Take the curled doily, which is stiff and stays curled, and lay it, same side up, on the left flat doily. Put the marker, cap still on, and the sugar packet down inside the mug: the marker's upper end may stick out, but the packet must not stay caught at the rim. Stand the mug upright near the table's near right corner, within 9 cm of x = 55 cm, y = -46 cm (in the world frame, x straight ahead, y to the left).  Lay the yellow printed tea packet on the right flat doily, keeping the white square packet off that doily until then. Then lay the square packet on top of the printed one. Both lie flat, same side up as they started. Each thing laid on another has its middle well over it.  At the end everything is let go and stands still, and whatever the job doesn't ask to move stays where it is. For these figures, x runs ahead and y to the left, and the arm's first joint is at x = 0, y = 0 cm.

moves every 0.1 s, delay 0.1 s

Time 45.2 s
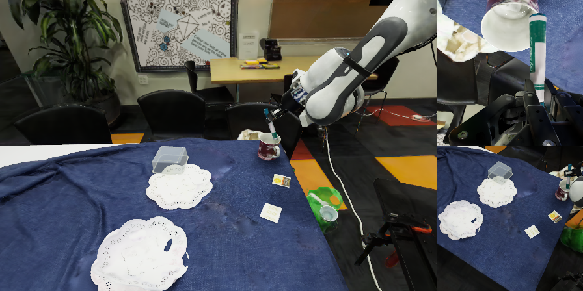C534 R549603441460578548424501435016e620480349

R493500525507497507490
R486497518505497504490
R481492515504496502490
R483491514503496501490
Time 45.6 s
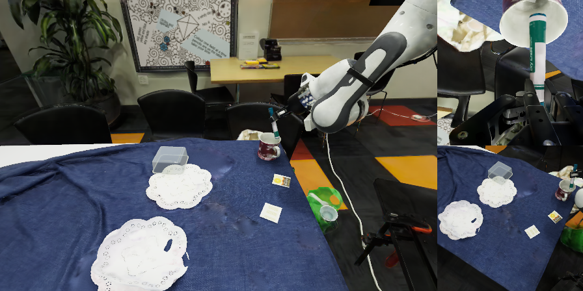C534 R553605445455573552423499436016e624485355

R486492515503497501490
R490495514502497500490
R495499511
R499502507
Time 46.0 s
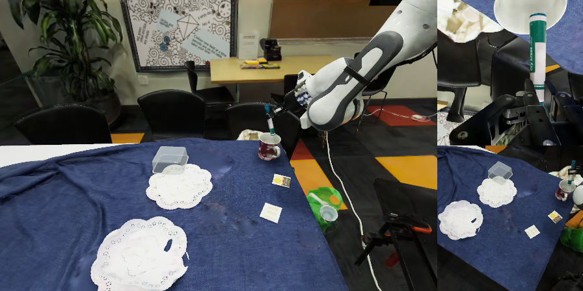C534 R549602447453570553425500434016e624486356

R501502503
hold
R500500498
R499499497
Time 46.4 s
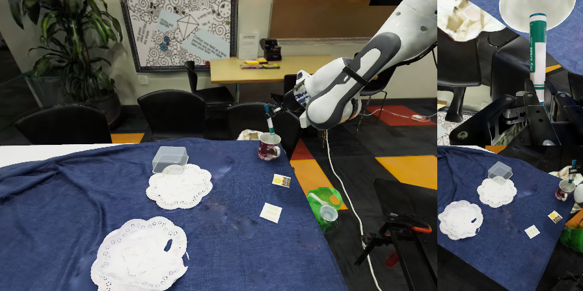C534 R549603449453571553425500433016e625487357

R500499498
R501499498
R501499499
R501499499
R501499499
R501499499
R501499499
R501499499
R501499499
R501499499
R501499499
R501499499
R501512499
R501526499
R502537498
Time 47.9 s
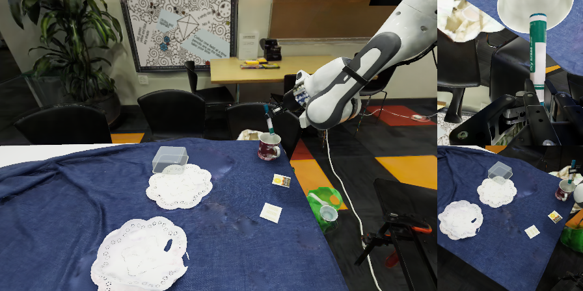C534 R549603449453571552426500433016e625488357

R501545499
R498546501
R496543505504500502490
R495539507504500503490
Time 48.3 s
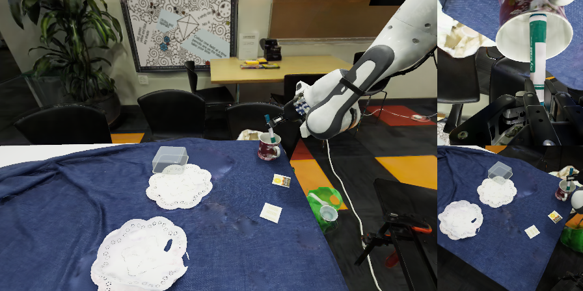C534 R551614446454574550425499433016e624493360

R495537508505500503490
R495530508505500502490
R495525508505500502490
R494516508504500502490
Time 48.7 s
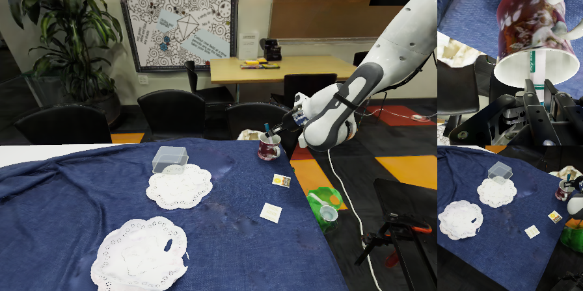C534 R551624445454573550425499434016e622500363

R494510508504500502490
R495505508504500502490
R495504507504500502490
R495504506504500502490
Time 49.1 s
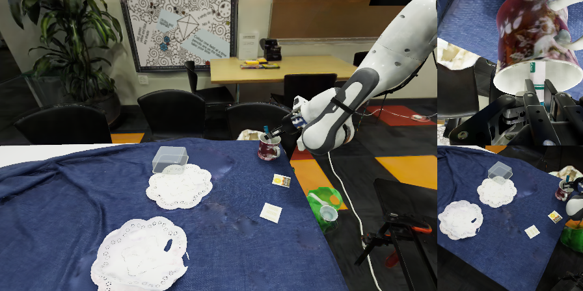C534 R551626446454573551425499434016e622503364

R496504505504500501490
R496505504503500501520
R498504503502500501520
R499502503501500501520
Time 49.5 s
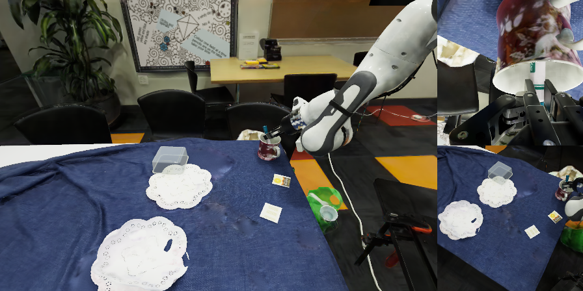C534 R550627447453571552425500434021e621505364

R500500502501500500511
hold
hold
hold
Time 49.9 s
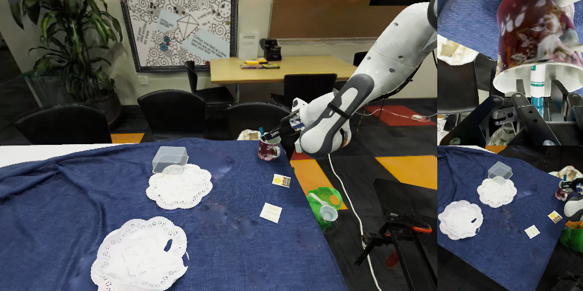C534 R550628448453570553425500434037e620506364

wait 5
R507487493
R512475487
R519459478499500500514
R525447470498500499514
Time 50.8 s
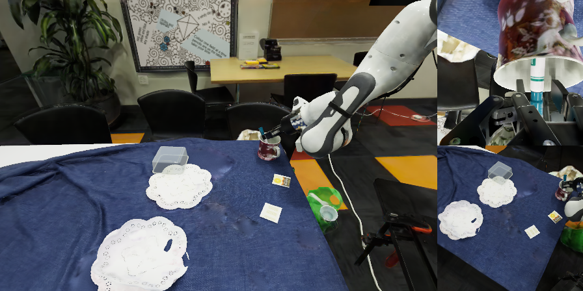C534 R550625447452569554425501433038e621503363

R531434460498500499540
R535426451497501500539
R534429448496501500538e534421455
R531435448495501500530
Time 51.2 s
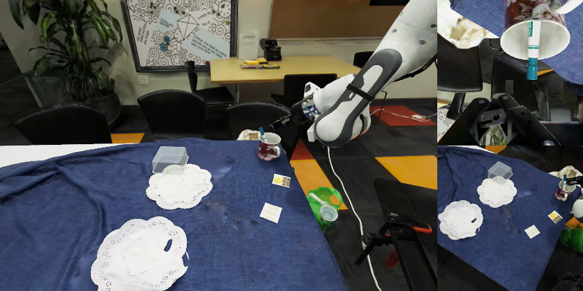C534 R556607441453568556426503433063e625488357

R523457459495501500520
R517477470495501499511
R510493479495501499500
R505501486495501500500
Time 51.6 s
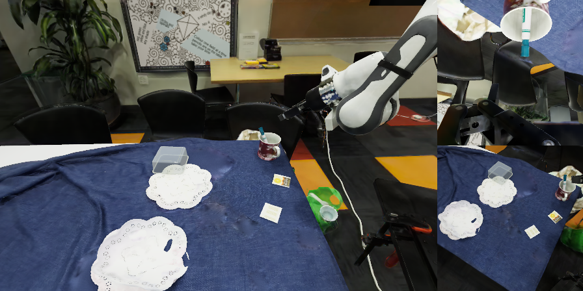C534 R562593432453568556426503433089e630474348

R503503490495501500500
R502502492496501501500
R502500495497501501500
R502498497
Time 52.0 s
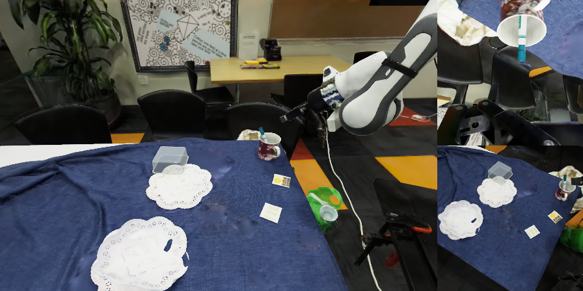C534 R562594430453570554425501434089e631473347

R501498498
R500498499
hold
hold
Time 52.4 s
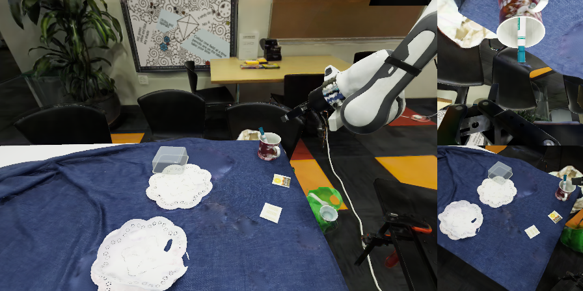C534 R563594429453570553425500434089e632472346

hold
R500502500499499499500e500500500
R499505499497500497500e498499498
R498510499495500495500e495498496
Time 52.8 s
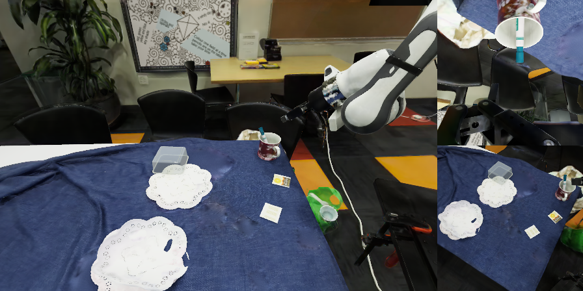C534 R562594429453571552425500434089e632472346

R497513498492500492500e490497493
R494516497490501490500e486496491
R492517495488501488500e481495488
R491516492487502487500e478494485
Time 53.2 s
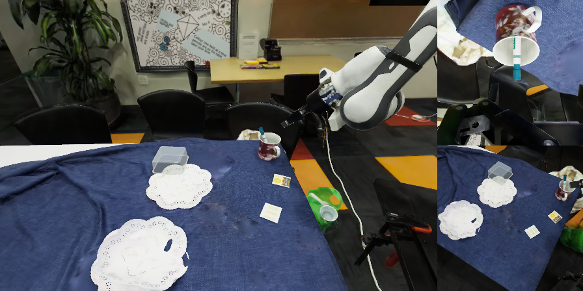C534 R563599426459580544426499433089e631470344

R492515489485503485500e476494483
R492512485484503484500e476493482
R493508482484503485500e477493481
R492503478484504485500e478493480
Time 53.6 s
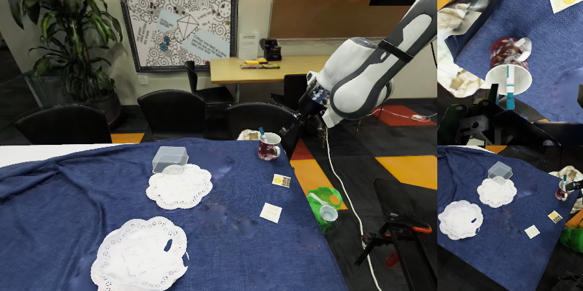C534 R563605421474592530425500434089e626468339

R492499474484504486500e479494480
R492496472484504487500e481494481
R492493472485504489500e483495483
R491491473487503491500e485497485
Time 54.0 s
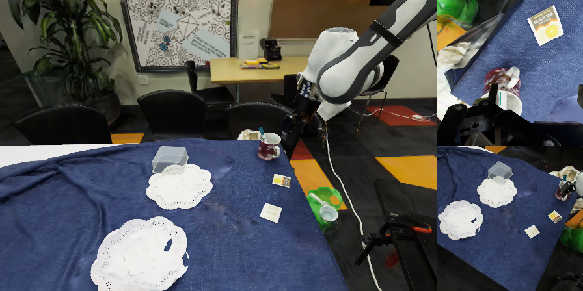C534 R563605412490599514423501436089e622465334

R490491476489503492500e487498488
R490492481491502494500e488499491
R489495487493502497500e490501494
R489498494496501500500e491502498
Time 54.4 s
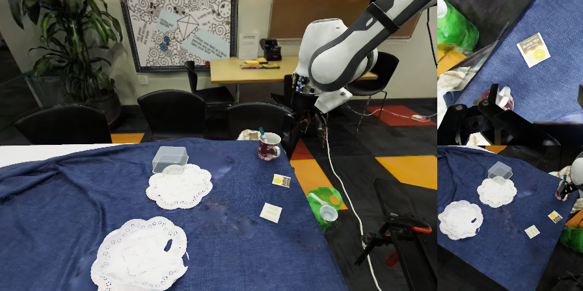C534 R564602404500600502422502438089e620464330

R489500498
R489502500
R488502500
R488502500
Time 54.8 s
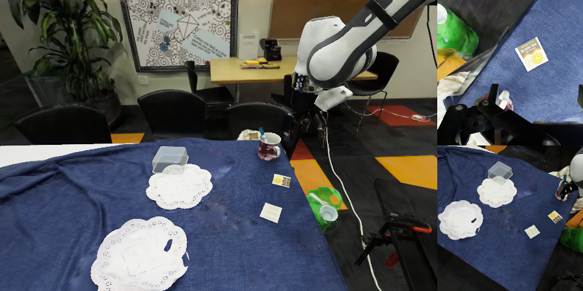C534 R564601403501600501421501438089e620463329

R487502500
R489502500
R492503501
R496504503
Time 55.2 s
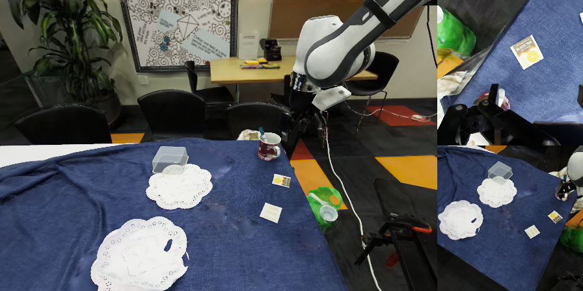C534 R561601402500600500421500439089e619463328

R499504503
R500503503
R500502502
hold
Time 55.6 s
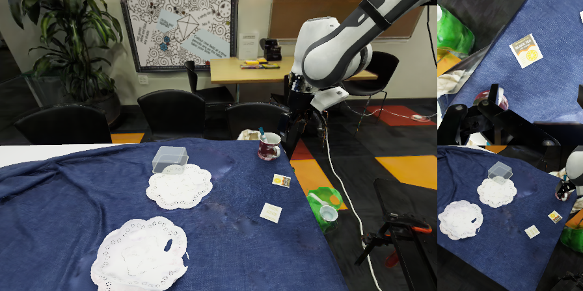C534 R561602403500600500421500438089e618464329

hold
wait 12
R500514499503495504500
R499528499507489508500
R499549500511482514490
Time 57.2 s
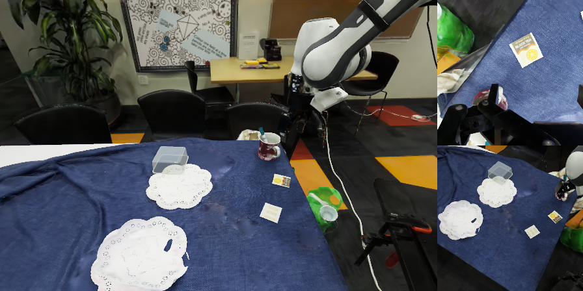C534 R560603403498600501423499436089e618465330

R500566500514478518490
R501578500516474521490
R501583501517472523500
R499576502516474522500
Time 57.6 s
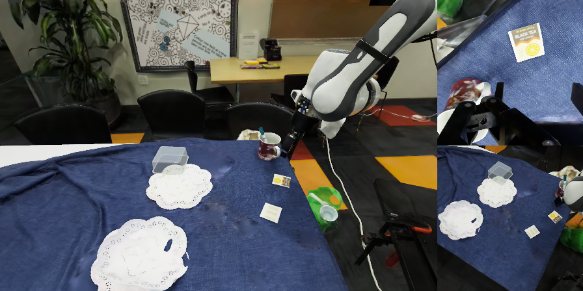C534 R560619403480597511441497420076e620472340

R496567503515477521500
R492543504511485516500
R488523504507491511500
R485507505505496507500
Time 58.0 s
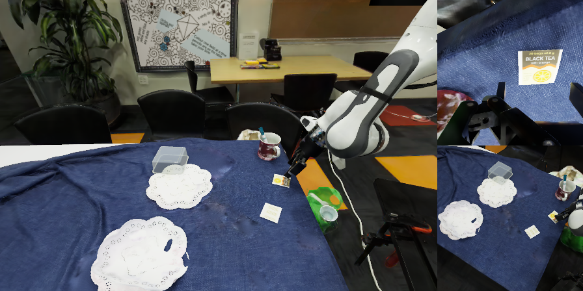C534 R563639402462591515459498409075e632490360

R483497504504497504500
R486494502504498503500
R490496501503498502500
R495499499502499501500
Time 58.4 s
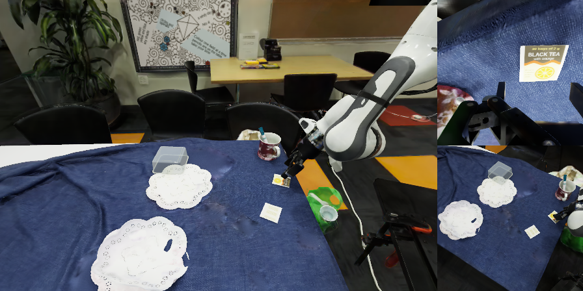C534 R560639404458589517461499408075e633494363

R498501499
R500502499
R501503499
R502503499
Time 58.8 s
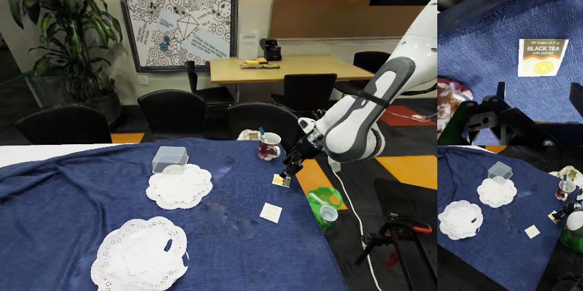C534 R558639404457589517462500407075e633494363

R502502500
hold
hold
hold
